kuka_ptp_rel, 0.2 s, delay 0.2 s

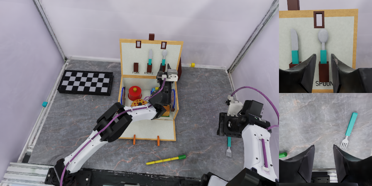R joints -24 72 54 -49 -10 -20, 239 -389 126, 42 0 -91, -2 -100 -2, 40. L joints -50 149 112 77 -45 32, 510 -98 258, 89 4 45, 5 -100 -2, 30. Camera -83 -12 884, 55 3 -83, 8 -100 2

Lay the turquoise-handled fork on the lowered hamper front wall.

R: PTP_REL {A1 -3.22, A2 4.78, A3 0.94, A4 1.51, A5 1.01, A6 -0.58}
R: GRIP(40.9)
